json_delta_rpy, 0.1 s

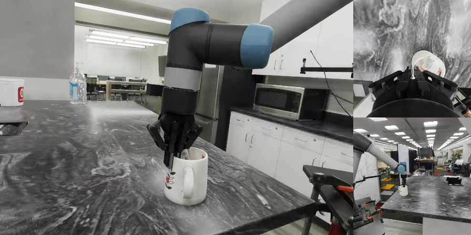R 577 101 97, 3 4 -100, -71 -70 -5, 7. Camera 464 529 283, 24 -95 -20, -96 -27 8

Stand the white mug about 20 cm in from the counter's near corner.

{"arm": {"position": {"x": -4.5, "y": -3.6, "z": 5.3}, "rotation": {"roll": 0.0, "pitch": 0.1, "yaw": 4.0}, "grip": 0.00}}
